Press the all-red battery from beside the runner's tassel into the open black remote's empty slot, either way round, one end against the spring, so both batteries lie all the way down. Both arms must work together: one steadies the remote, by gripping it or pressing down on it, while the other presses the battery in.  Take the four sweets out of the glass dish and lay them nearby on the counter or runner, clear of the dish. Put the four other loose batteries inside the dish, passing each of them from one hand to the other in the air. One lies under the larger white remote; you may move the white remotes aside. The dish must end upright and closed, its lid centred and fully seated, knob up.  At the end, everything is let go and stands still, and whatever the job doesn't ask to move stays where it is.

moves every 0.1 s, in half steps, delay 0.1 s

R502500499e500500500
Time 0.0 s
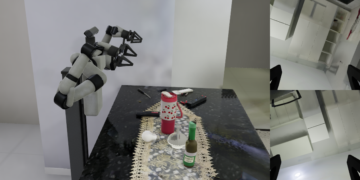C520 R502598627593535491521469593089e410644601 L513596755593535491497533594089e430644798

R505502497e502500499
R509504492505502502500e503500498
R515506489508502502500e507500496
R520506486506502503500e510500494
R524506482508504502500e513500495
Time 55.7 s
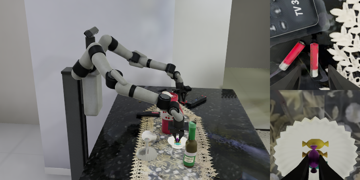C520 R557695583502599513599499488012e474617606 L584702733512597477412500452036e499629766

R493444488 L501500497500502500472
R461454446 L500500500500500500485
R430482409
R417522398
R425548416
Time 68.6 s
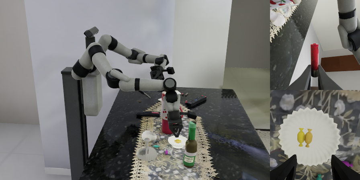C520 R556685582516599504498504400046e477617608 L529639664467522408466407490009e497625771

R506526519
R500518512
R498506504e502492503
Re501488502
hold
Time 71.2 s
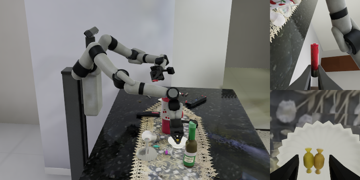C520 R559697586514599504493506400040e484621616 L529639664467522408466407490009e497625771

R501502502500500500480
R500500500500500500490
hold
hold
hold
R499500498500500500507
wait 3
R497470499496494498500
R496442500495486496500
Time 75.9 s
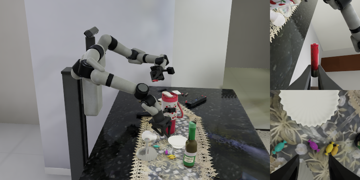C520 R538677576538592505572474435039e441597594 L529639664467522408466407490009e497625771

R456410573479450480500
R458410572478448481500
R457414579479448480500
R457414579479448480500
R462416583480448481500
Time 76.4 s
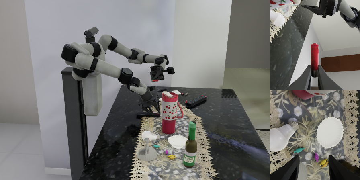C520 R528658596547587511587456477039e423582599 L529639664467522408466407490009e497625771

R471418587482448480500e450450537
R482426598481446479500e464462530
R484446598480446481500
R497454608482446485500
R516442617482444480500
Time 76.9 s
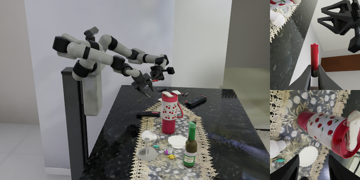C520 R522641621552582522578444527039e414574605 L529639664467522408466407490009e497625771

R523444622484444479500
R521456626485444481500
R523470618485448486500
R527482613486452487500
R527508577493472492500
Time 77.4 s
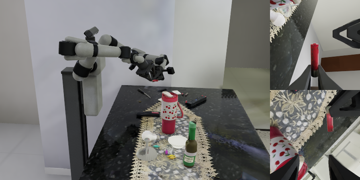C520 R528629650552578535546440566039e421577601 L529639664467522408466407490009e497625771

R524532542499490498500
R512528514
R506510506
hold
hold
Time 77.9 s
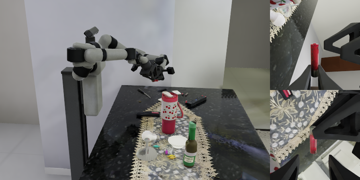C520 R531633659549578538538441571039e431584597 L529639664467522408466407490009e497625771

hold
R512514505499502498487
R519530510499500498487
R518536515501498502492
R515534514
R511518507
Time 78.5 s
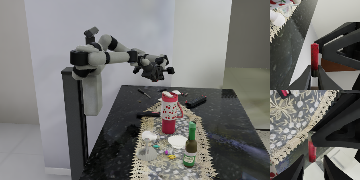C520 R534637661550578538537441572025e435587596 L529639664467522408466406490009e497625771

R504508502
R502502496
R502502496
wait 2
R502502499500502500483
R502502499500502500483
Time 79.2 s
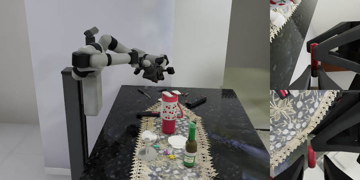C520 R536638661550578538537441571016e437589595 L529639664467522408466406490009e497625771

R498502501500500500492
hold
hold
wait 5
L499500498500500500528
L500500500500500500528
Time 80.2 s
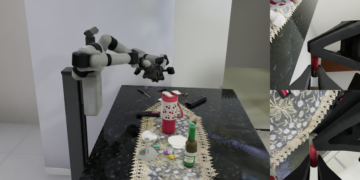C520 R536639661550578537538441572009e437589595 L529639664468522408466407490014e497625771

L500500500500500500517
hold
hold
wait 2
L506496519
L513492539
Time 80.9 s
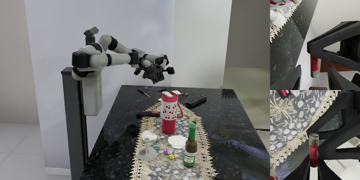C520 R535639661550578537538441572009e437589595 L529639664467522408466406490036e497625771

L533504562506506490500
L548520576512510481500e506496499
R486490480 L555540572516516475500e516522475
R474480462498500501500 L553552564520524470500
R467508422490500506500 L559550559519524469500
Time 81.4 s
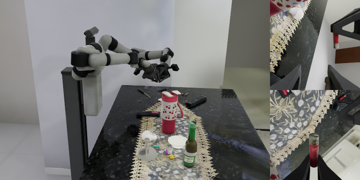C520 R534638659550578537538441571009e434587596 L540644681465537414450415484036e497624771

R469534396486500508500 L560562569524528466500e503402498
R469556375484502509500 L573552585526528457500e501398497
R465562373485502511500 L582532592525522456500
R463560378485502511500 L569534573521522460500
R464560376484502512500 L559550568522524467500
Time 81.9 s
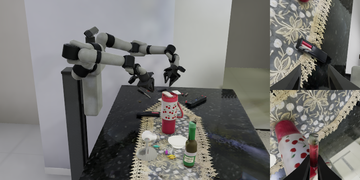C520 R526648630546585527541453578009e425580599 L558659700465567434420443484036e499611767

R462560379484502512500 L558556566521524468500
R462560379485502511500 L559554563522526467500
R463562381485500511500 L561550562521524465500e506496483
R464562380485500511500 L558554562521524468500e506500483
R495566390483500514500 L566552564521524465500
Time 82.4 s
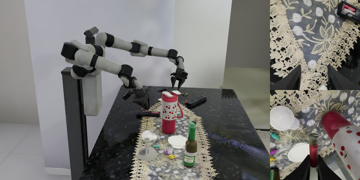C520 R519661602540590515544467583009e426581598 L571673717474585454405468494036e500611765

R527568397481500515500 L568550563522524462500
R579562444482500513500 L562550557519522464500
R602562481485500513500 L554556555517520470500
R625550514488496511500 L551550549516516472500
R630544523490498510500 L547542542515516473500
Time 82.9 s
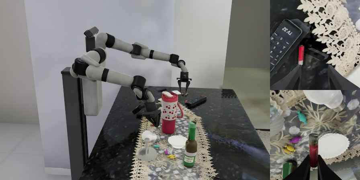C520 R534674582530595498548486587009e442600593 L587684734496597475401499511036e501614762

R625540526490498510500e635626543 L531534519509512483500
R628526531490496506500e644594572 L516530505504506491500
R597520530493496504500 L507526489
R569518532496494505500 L505522484
R537504521 L503512489
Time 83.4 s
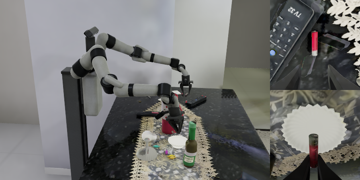C520 R560684584523597488549500587009e471623603 L593691738505598482402508518036e503618759

R515492514 L502506492
R502494508 L502502496
R500498504 L502502496
R499498503 L502502496
R499496503 L502502496
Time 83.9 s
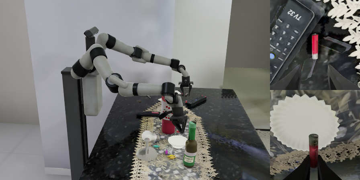C520 R563684585523597487548500588009e476623608 L593692737505598482402509518036e503618758

hold
hold
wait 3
R501522502 L501518497
R502542503 L500536496
R503552505 L496544493
